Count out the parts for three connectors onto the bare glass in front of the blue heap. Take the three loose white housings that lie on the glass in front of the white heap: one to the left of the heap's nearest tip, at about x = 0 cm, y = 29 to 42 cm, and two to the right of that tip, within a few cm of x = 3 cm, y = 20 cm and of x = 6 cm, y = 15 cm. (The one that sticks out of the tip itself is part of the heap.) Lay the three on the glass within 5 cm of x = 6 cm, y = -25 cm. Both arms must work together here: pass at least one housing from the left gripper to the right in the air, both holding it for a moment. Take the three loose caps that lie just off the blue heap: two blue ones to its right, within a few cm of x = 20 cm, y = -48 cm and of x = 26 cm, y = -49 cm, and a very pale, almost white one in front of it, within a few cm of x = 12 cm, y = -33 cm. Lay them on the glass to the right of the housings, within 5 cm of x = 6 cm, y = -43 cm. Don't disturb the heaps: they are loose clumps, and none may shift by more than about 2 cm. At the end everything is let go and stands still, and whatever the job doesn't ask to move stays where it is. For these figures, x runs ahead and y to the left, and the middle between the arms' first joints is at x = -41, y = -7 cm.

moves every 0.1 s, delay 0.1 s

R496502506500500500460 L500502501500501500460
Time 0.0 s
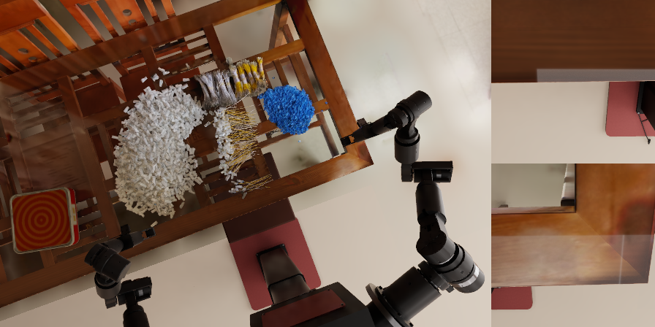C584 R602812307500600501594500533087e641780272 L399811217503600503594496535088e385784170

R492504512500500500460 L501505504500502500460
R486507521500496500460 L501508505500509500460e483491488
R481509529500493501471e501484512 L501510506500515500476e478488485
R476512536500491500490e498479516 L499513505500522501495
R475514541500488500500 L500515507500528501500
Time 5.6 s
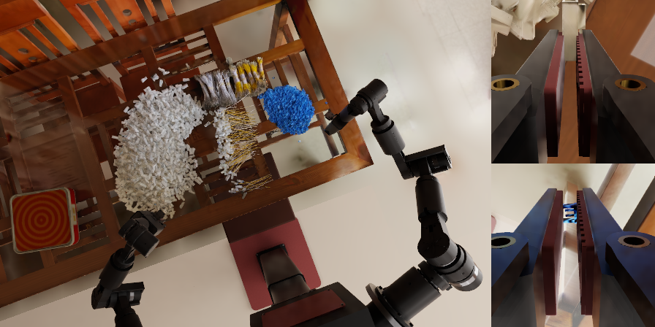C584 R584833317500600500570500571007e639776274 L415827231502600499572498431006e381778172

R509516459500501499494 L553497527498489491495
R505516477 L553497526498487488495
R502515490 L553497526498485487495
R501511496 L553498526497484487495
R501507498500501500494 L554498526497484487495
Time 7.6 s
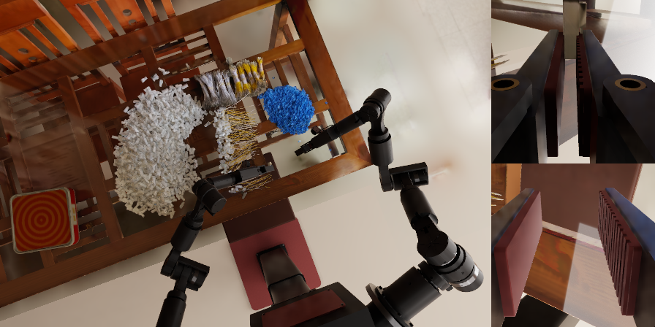C584 R547817296453586480576551541030e625788263 L523824282566571523567430524006e433788192

R459501490489510517500 L515501504
R474506493494506510500 L507500502e489493506
R486507494497502503500 L502500501e483493506
R495504497 L498502500
hold
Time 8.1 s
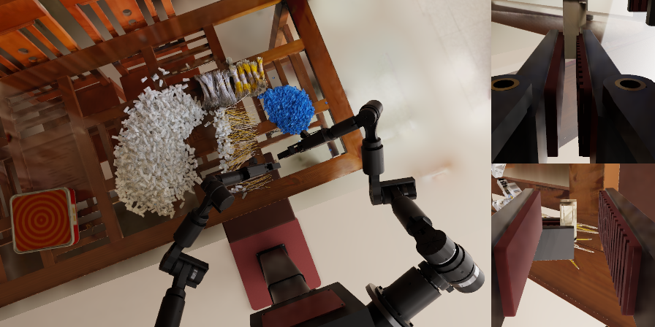C584 R532818292434571476567570524030e619795252 L528824284566571523567430524006e433785195

hold
hold
R496503498
R493506496
R491509495500500500496
R490511495
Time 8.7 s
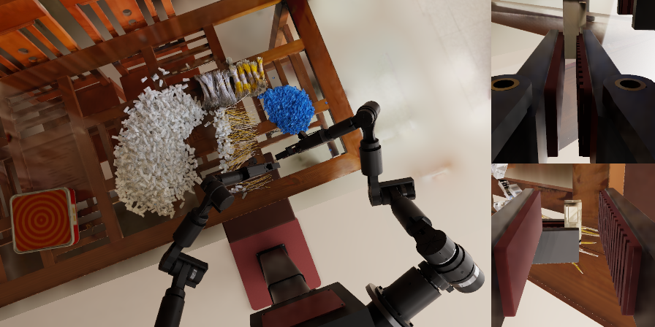C584 R530819292434571476567570524030e618796251 L528824284566571523567430524006e432785196

R490511495
R492510496
R495506497500500500487
R497504498500500500487
R498502499500500500480
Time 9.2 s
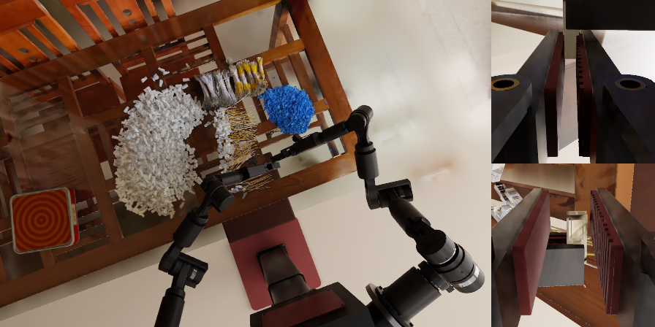C584 R526824290434571477567570524016e617797249 L528824284566571523567430524006e432785196

R499500499500500500489
R500500500500500500492
R500500500500500500492
R500500499500500501492
hold
hold
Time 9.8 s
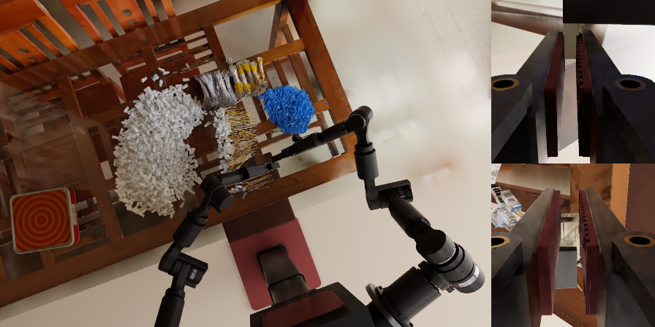C584 R526824290434571477567570523009e617797248 L528824284566571523567430524006e432785195

hold
hold
L500500500500500500521
L500500500500500500521
L500499500500500500518
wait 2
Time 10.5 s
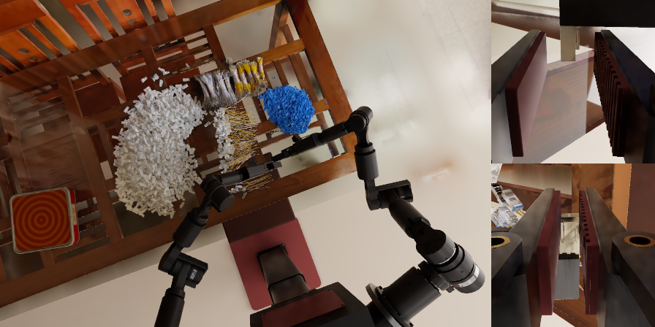C584 R526824290433571477567570523009e617797248 L528824284566571523567430524025e432785195

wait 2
L500500500
hold
R508505505502500493492 L494497498
R515510509505500487492 L488493496
R525518516509499479492 L475493490501502502500
R535526520511499472492 L464495486501504504500e469497497
R528524517512499469492 L455499482502507508500e466493500
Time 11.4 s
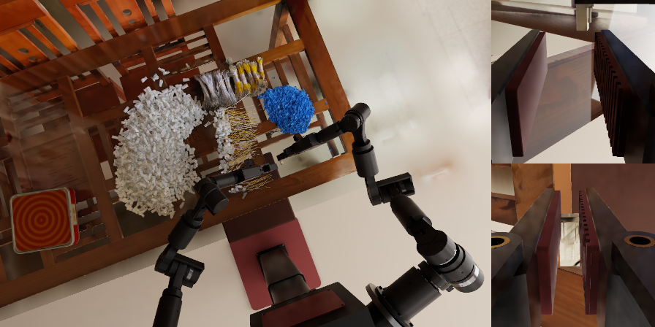C584 R534831293452586483581551528009e616793254 L522821281566572522569431521025e427785195

R519522512512499469492 L448503480503510512500
R509515507511499474492 L448505480503512514500
R504510503509499478492 L448505480503513515500
R500506501505499487492 L448505479503513516500
R499504500502499496492 L448504480504514516500
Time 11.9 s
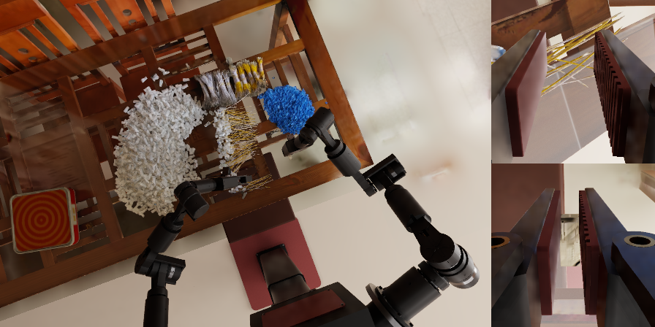C584 R541840298499600500594501534009e606783262 L492823269549586513587451498025e411780195

R500502501501500500518 L448504480504514515500
R500501501500500500518 L448505479503513515500
R500500500500500500515 L448505479503513516500
L448505479504514516500
R501490501500500500496 L448505479504514515500
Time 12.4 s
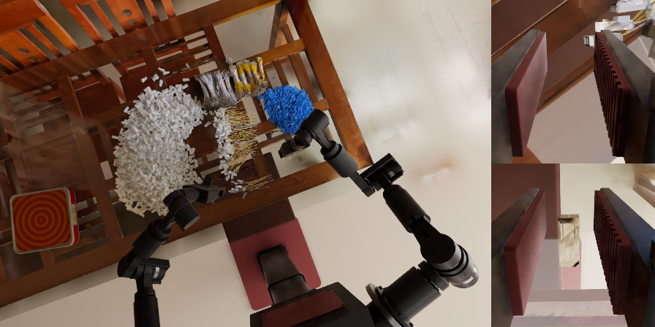C584 R541841298500600500594500534025e605782263 L468825260528595510593475472025e400775194

R502480503 L448505479503513515500e480498486
R514476518500499500500 L448505479502510513500e478500482
R526476531500498500500 L449505478502508510500
R526489531500497500500 L449506478502505506500
R521503526500496500500 L449506479501502503500
